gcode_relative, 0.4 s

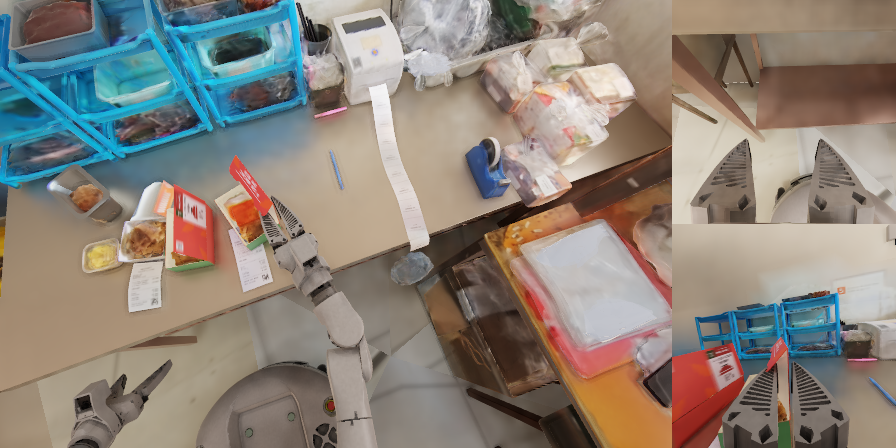R 708 -276 117, 97 26 -1, 25 -96 -11, 24. L 454 213 -175, 52 -2 -85, -2 -100 2, 119. Base. Camera 384 -345 725, 35 -11 -93, -31 -95 0

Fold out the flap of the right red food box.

T1 G91 G1 X-0.6 Y13.4 Z19.0 A-0.2 B0.0 C0.8 S18.7
